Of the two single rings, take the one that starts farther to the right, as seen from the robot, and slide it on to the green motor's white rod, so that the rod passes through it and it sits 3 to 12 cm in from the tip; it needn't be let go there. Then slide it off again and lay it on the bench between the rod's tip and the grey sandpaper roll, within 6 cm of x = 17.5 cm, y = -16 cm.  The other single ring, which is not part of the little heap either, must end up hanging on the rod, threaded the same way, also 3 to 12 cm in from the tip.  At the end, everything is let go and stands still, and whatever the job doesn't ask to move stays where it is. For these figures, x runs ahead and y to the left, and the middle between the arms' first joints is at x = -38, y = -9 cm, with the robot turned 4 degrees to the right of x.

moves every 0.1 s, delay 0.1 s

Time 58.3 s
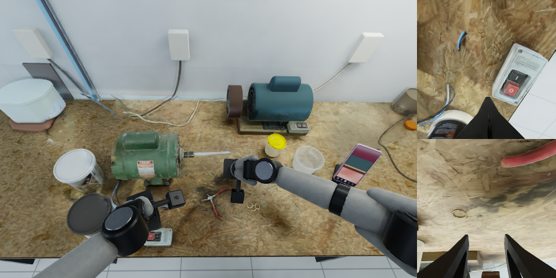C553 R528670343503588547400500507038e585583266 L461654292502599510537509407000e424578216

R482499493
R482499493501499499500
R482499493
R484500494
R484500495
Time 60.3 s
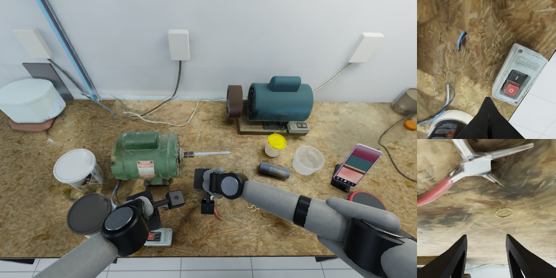C553 R505672335503587549400500507040e571590265 L461654292502599510537509407000e424578216

R495502499
R494502500
R495503500
R494502500
R493501500
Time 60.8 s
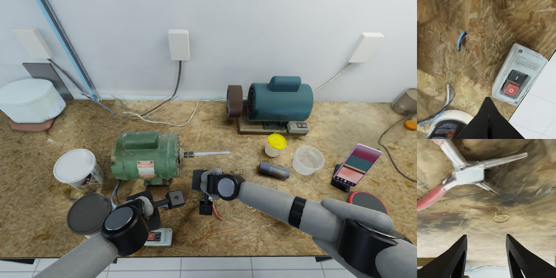C553 R503673335504587549400501507040e569590265 L461654292502599510537509407000e424578216

R493501500
R493502500
R493502500
R493501500
R494500500
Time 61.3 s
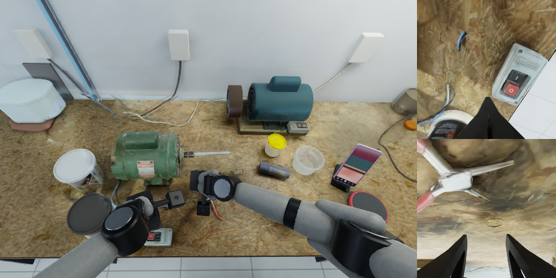C553 R501674335505587549400502507040e567591265 L461654292502599510537509407000e424578216

R496500501
R497500501
R497499501
R497499500
R497499500
R498499500
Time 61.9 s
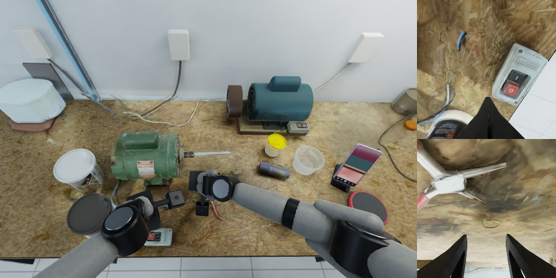C553 R501675335505587549400501507040e566591265 L461654292502599510537509407000e424578216

R498499500
R498501501
R498503501
R499505501
R499506500
R499504500
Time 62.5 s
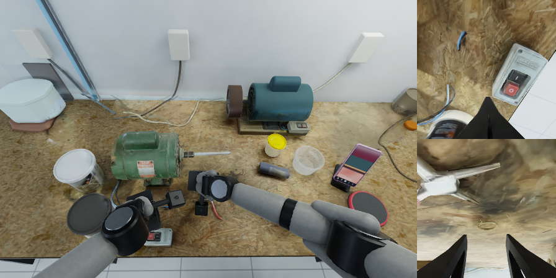C553 R500676335504587550400501507040e564591265 L461654292502599510537509407000e424578216

R499504500
R500504500
R500505500
R499504500
R500503500
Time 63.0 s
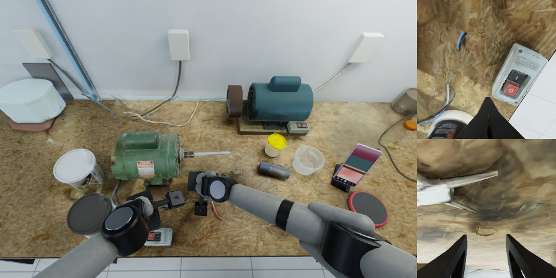C553 R499677336504587550400501507040e562592264 L461654292502599510537509407000e424578216

R499504499
R501504499
R501504499
R500503499
R501503499
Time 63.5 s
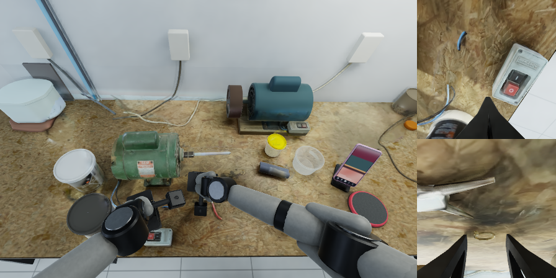C553 R499678336504587550400501507040e561592264 L461654292502599510537509407000e424578216

R500500500
hold
hold
hold
hold
R501502500
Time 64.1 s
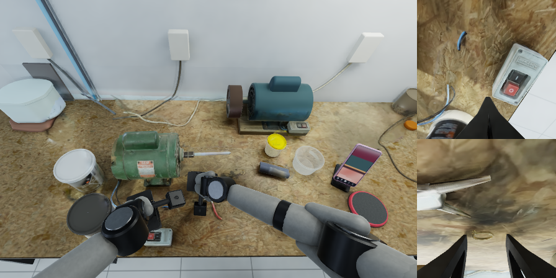C553 R499678336504587550400501507040e561592264 L461654292502599510537509407000e424578216

hold
hold
hold
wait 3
R500501499501500500494
R500502499501500500494
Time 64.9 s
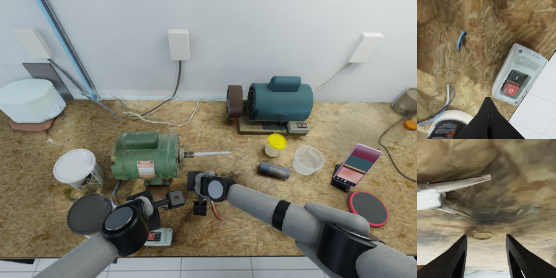C553 R498678336504587550400501507038e560592264 L461654292502599510537509407000e424578216

R499501499500500500488
R500500499500500500488
R501500500500500500488
R501500500500500500488
R502500501500500500489
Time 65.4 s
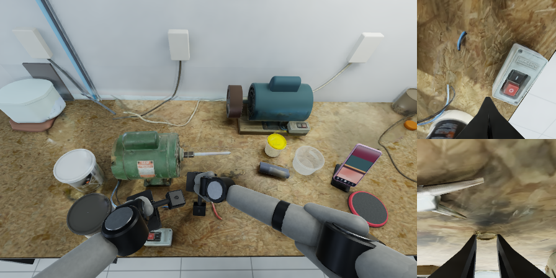C553 R498678336503587550400500506021e560592264 L461654292502599510537509407000e424578216

R502500501500500500494
R501500501500500500494
R500500500500500500494
R500500501500500500504
hold
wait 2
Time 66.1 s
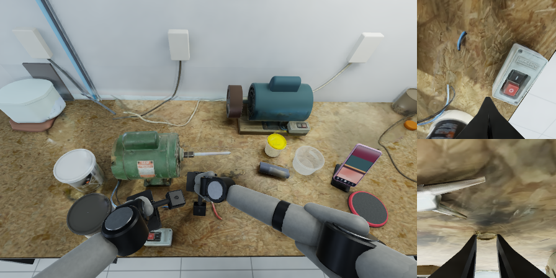C553 R498678336503587550400500506021e561592264 L461654292502599510537509407000e424578216

hold
R503483500499501502500
R506467500499503504500
R514471504499505505500
R515485505498506507500
R518496502496506507500
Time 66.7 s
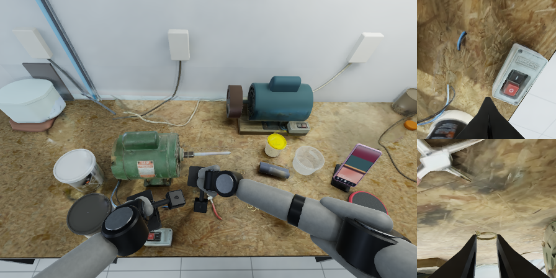C553 R500670336498588547401493510021e570590266 L461654292502599510537509407000e424578216

R515496502497505506500
R509494501498505508500
R509494501498505510500
R510494500497506510500
R512498501497505507500
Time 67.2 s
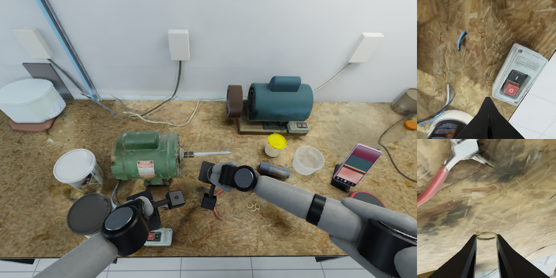C553 R507668337491590543404481520021e579591265 L461654292502599510537509407000e424578216

R509497501497505507500
R508494500497505510500
R510493501497506511500
R510497501498505507500
R509498501497505507500
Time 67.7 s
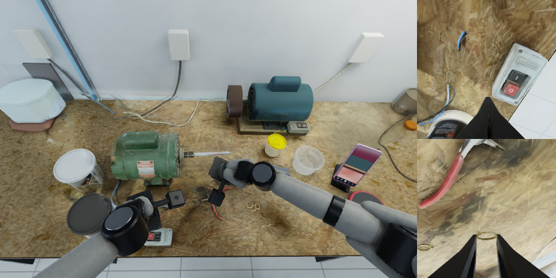C553 R514667337483591539409470530021e587592263 L461654292502599510537509407000e424578216

R507495501496505510500
R509492504497506511500
R513495504496507510500
R511496502496507511500
R508495502497506511500e511508492
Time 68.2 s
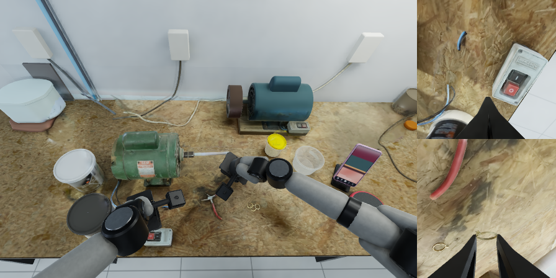C553 R520665339472589535419459542021e594593260 L461654292502599510537509407000e424578216

R509495503496506511500
R509496503495506512500
R508495504496505510500
R508495505496506510500
R507494506496507512500
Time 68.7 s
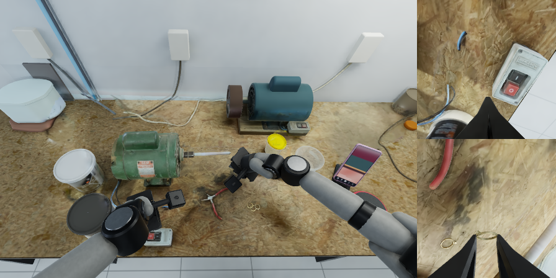C553 R525662342460585532434448554021e598595258 L461654292502599510537509407000e424578216

R509497505497506510500
R510498505496506510500
R509497506495507512500
R508496506496506510500
R507497505496506510500
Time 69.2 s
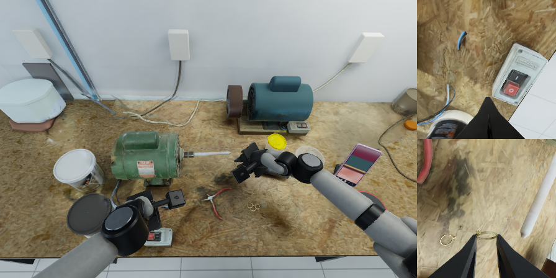C553 R530660345447579532451441565021e600597256 L461654292502599510537509407000e424578216

R505496506496507511500
R505497507496506509500
R502497506496505510500
R501496507496506510500
R498495507497506510500
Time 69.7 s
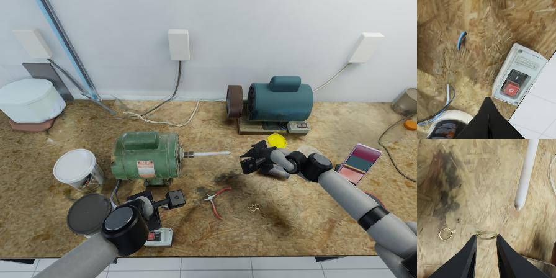C553 R534659349439572533469440574021e600599255 L461654292502599510537509407000e424578216

R497496505498503507500
R497497505498503506500
R496496506498504507500
R495496506498504508500
R495497505498503507500
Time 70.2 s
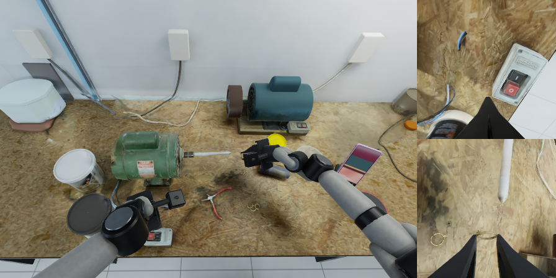C553 R534658352433566535482441578021e599601255 L461654292502599510537509407000e424578216

R495497505498503506500
R495496503499502504500
R494497501500501503500
R493498501
R492497502500501503500
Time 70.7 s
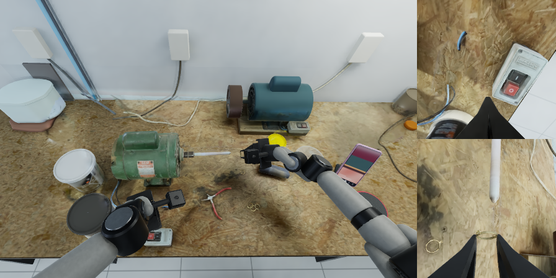C553 R533658353431563536489442580021e597602256 L461654292502599510537509407000e424578216

R492496503
R493498502499501502500
R493498501
R493498501499501502500
R493498501e495506498
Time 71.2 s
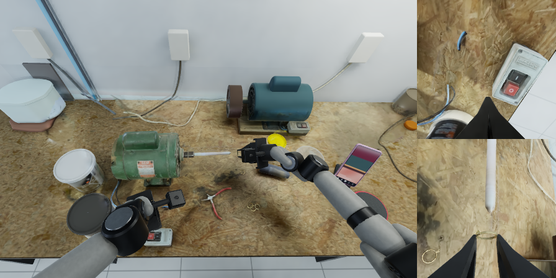C553 R531657354429561536491442581021e595602256 L461654292502599510537509407000e424578216

R492498501499501502500
R495501499
R494498499
R495498499
R496498499
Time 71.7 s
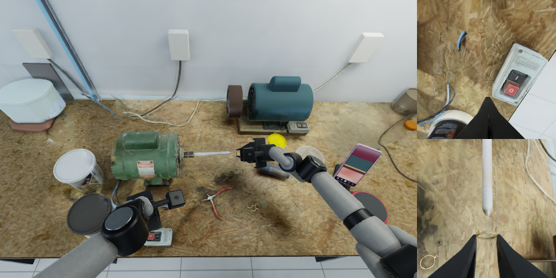C553 R530657354429560537494442582021e594604256 L461654292502599510537509407000e424578216

R496498499
R497498499
R498499500
hold
hold
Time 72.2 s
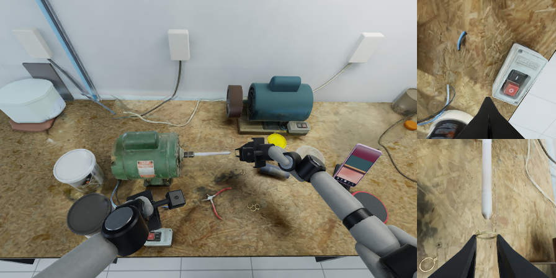C553 R529657354429560536493443582021e594604256 L461654292502599510537509407000e424578216

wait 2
R499501500
R496501500
R494501500
R495502500
R496503500
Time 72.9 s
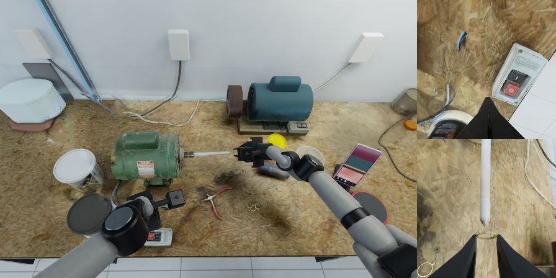C553 R527656354428560536493442581021e593604256 L461654292502599510537509407000e424578216

R496502500
R495501500
R495501499
R494501499
R494501499
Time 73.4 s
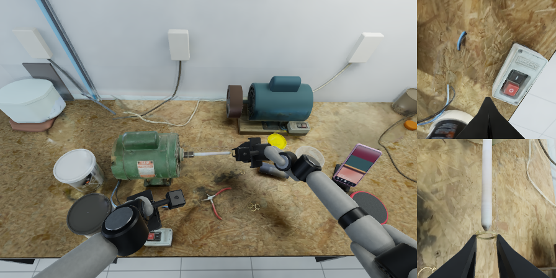C553 R526657354429560536493443582021e592604256 L461654292502599510537509407000e424578216

R493500500
R494500500
R494500500
R494500500
R493500500
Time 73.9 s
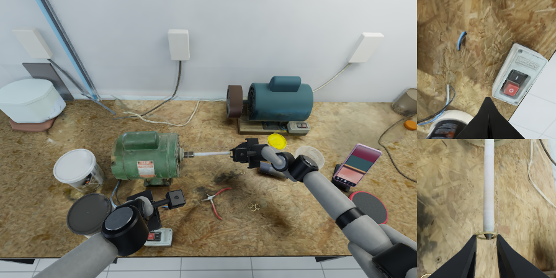C553 R524658353429561535492443582021e591604256 L461654292502599510537509407000e424578216

R493499501
R493499501
R494499501
R494499500
R494499500
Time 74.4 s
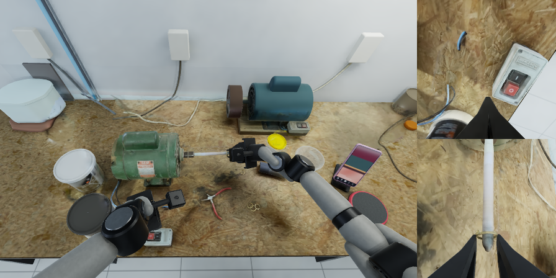C553 R521657353429561535492443582021e590605257 L461654292502599510537509407000e424578216

R494500500
R493499500
R493499500
R494500500
R493499501
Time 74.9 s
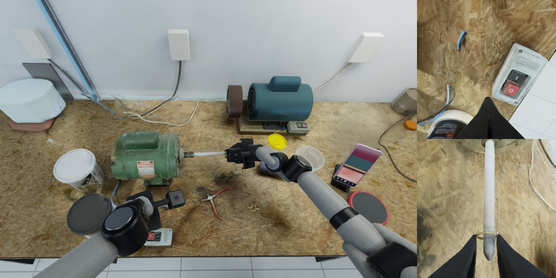C553 R519658353429561535492443582021e589605257 L461654292502599510537509407000e424578216

R493500500
R493499500
R494500500
R494500500
R493499500
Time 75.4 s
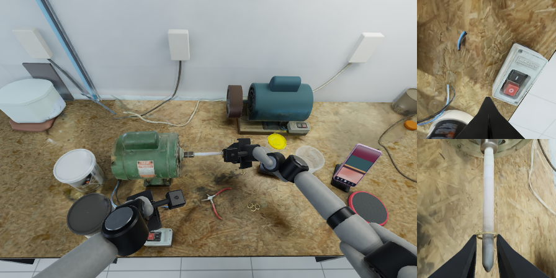C553 R517657353429561535492443582021e587605257 L461654292502599510537509407000e424578216

R493500500
R493500500
R493499500
R493500500
R492500499
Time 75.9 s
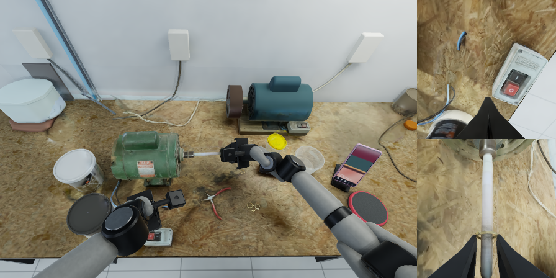C553 R514657353429560536493443582021e586605257 L461654292502599510537509407000e424578216

R492500499
R495499500
R496499500
R497499500
R497499500
R497499500
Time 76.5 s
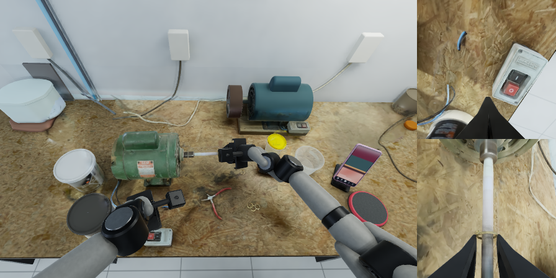C553 R513657353429560536493443582021e586605257 L461654292502599510537509407000e424578216

hold
hold
hold
hold
R500500500500500501520
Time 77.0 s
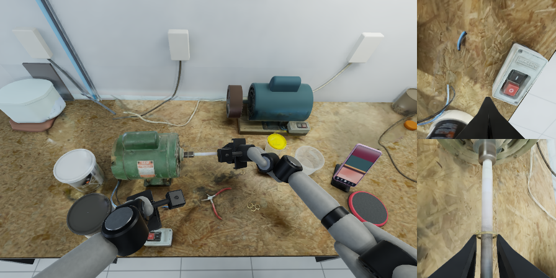C553 R512657353429560536493443582021e585605257 L461654292502599510537509407000e424578216

R500500500500500500520
R501500500500500500513
hold
hold
hold
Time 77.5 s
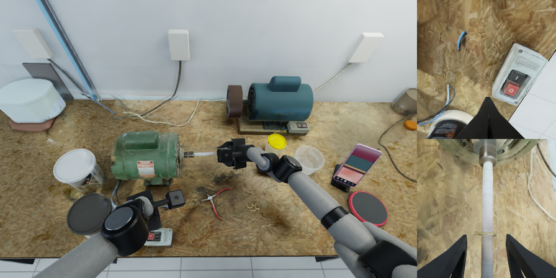C553 R512657353428560536493443582040e586605257 L461654292502599510537509407000e424578216

hold
R503491495
R505483488
R514481485
R524486485
R531488486
R532487486
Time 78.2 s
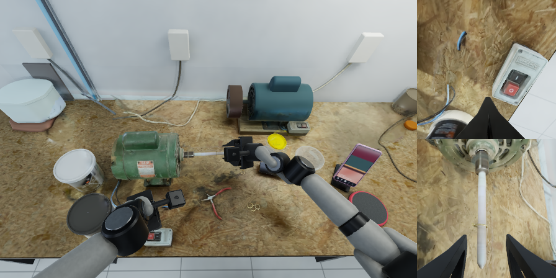C553 R517647348428558537494441581040e596606253 L461654292502599510537509407000e424578216

R521494491
R510502497
R501504498
R500502498
R500502498
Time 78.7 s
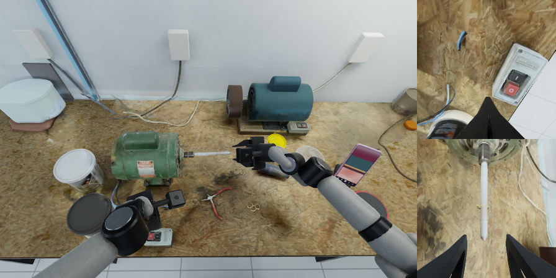C553 R524644346428559537494441581040e603604249 L461654292502599510537509407000e424578216

R500502498
hold
hold
hold
hold
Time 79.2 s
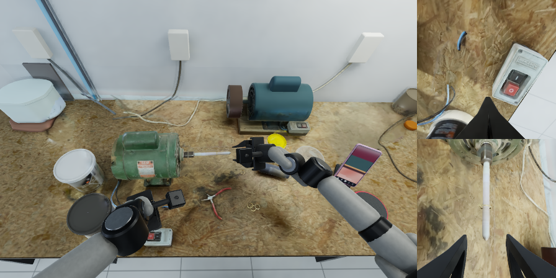C553 R524645345428560536493442581040e603604249 L461654292502599510537509407000e424578216

hold
hold
hold
hold
hold
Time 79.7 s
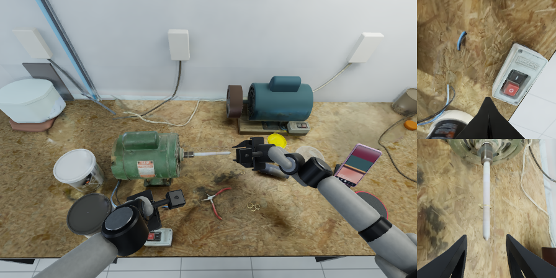C553 R524645345428560536493442581040e603604249 L461654292502599510537509407000e424578216

hold
hold
hold
hold
hold
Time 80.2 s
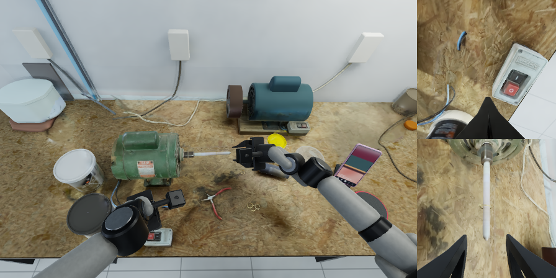C553 R524645345428560536493442581040e603604249 L461654292502599510537509407000e424578216

done
